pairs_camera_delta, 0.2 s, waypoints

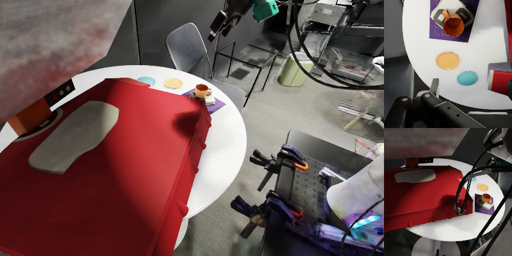R 89 -320 679, -42 46 78, -60 51 -62, 83. Camera 526, 10 -72 -69

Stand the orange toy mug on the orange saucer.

position x=-18 y=+37 z=+83 rotation rx=-1.4 ry=+3.6 rz=+2.0 grip=-1
